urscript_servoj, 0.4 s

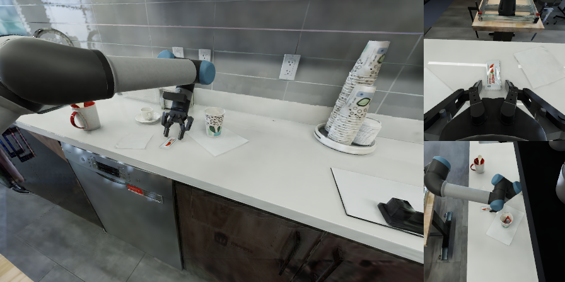R joints -194 -34 40 -59 -101 166, 675 -75 18, -62 -4 -78, -6 100 0, 57. Camera 155 -443 385, 79 30 -53, 37 -93 3
servoj([-3.3826, -0.6017, 0.7036, -1.0248, -1.7543, 2.9012])
rq_move(85)

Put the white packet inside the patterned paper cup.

servoj([-3.3843, -0.6058, 0.7039, -1.0215, -1.7553, 2.8998])
rq_move(209)
